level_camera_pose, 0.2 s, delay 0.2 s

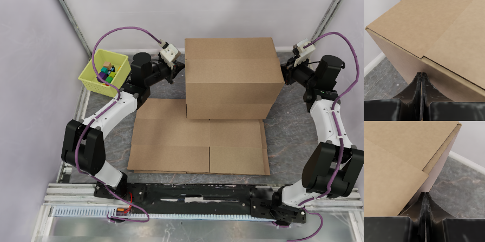R 332 709 599, -48 21 85, 86 -9 51, 0. L -28 704 614, 77 13 63, 61 15 -78, 0. Camera 977, -4 88 47, 100 4 0
R583677400452521585586491551000 L493676403577513563561515422000

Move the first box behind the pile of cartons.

R580674406435516574574493566000 L509674407584510554552513416000
